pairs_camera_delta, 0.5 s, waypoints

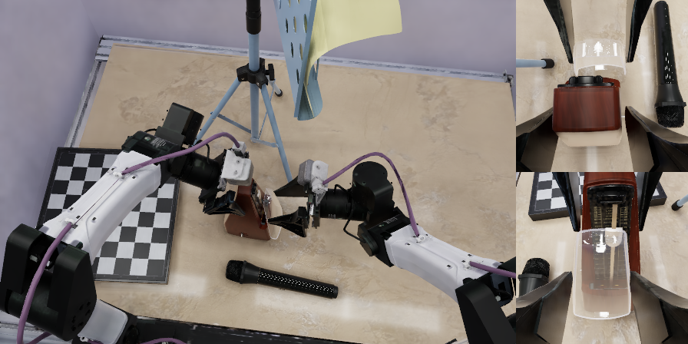R 36 67 821, -97 -7 21, 16 -88 44, 56. L -27 46 822, 85 34 41, -16 90 -41, 60. Camera 918, 0 -41 -91

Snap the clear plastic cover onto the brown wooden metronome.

R: position x=-6 y=-15 z=-14 rotation rx=+2.8 ry=-2.0 rz=+0.9 grip=-41 | L: position x=+0 y=+0 z=+0 rotation rx=+0.2 ry=+0.1 rz=+0.2 grip=-41
